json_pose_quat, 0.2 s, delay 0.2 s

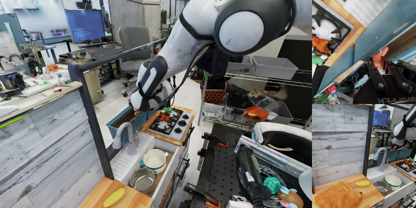R 753 -166 160, 40 -23 -89, 68 72 12, 24. Camera 306 434 644, 41 -75 -52, -88 -48 0
{"arm": {"position": [0.753, -0.166, 0.160], "rotation": [0.235, 0.373, 0.897, -0.029], "gripper": 0.024}}

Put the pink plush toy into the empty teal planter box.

{"arm": {"position": [0.760, -0.169, 0.162], "rotation": [0.248, 0.378, 0.892, -0.022], "gripper": 0.000}}
